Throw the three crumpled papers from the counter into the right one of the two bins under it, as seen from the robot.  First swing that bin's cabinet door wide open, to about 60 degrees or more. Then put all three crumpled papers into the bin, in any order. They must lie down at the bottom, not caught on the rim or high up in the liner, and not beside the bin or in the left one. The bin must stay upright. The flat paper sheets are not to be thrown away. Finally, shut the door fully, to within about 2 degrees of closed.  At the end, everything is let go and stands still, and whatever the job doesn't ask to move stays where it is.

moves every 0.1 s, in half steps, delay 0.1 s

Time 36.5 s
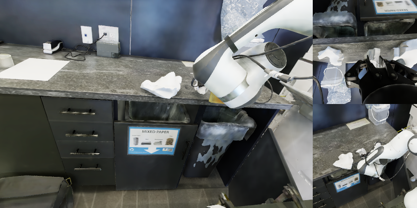C532 R568570406493564576400493496039e609459308

R558476439498526501490
R565478436498530501490
R575482428498534501490
R558480445500526500490
R559488447499524503490e466466451
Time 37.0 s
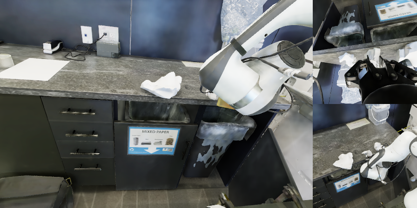C532 R578570396502567575401493509039e606454302

R565498447498526505490e472470455
R578508441496530506490
R582522446494528507490
R581532453493526509490
R582540462494524511490
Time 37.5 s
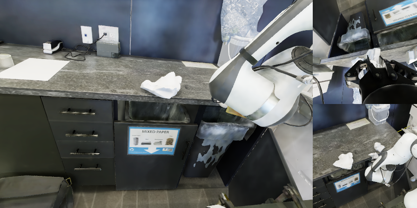C532 R589575386510570571403490523039e606452299

R578550474494520511490
R571564483492516512490e537524528
R565574492491514514490e546534540
R543556496494510511490
R538560504494510511490
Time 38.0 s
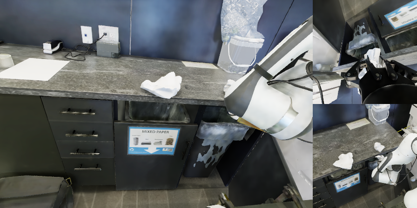C532 R603585382511575565406487532039e613455302

R539564511494510513490
R546572519495510515490
R538556521496508512490
R542562531498510511490e545552543
R541566540500510511490e544560545
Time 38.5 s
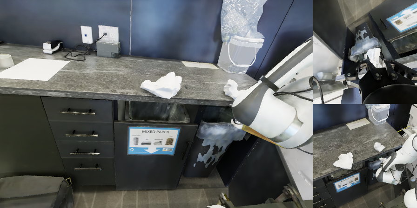C532 R610597382509578562408482535039e623463309

R545576545501510513490
R534560538502508510490
R534560549504510511490
R537560561509510512490
R541562572511512513490
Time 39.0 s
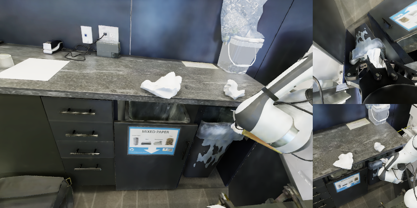C532 R616607388505578562410476537039e631474314

R542562585518512512490e547598544
R541560594522512513490e543606543
R537556599524512512490
R530548604528512511490
R527542608530512510490
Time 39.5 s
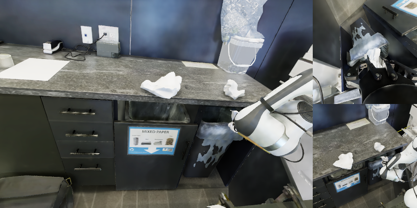C532 R621616401502572569413467537039e638487319

R524538611532512511490
R521530582524510508490
R519528583524508506490
R517524588526506505490
R514522602530504505490
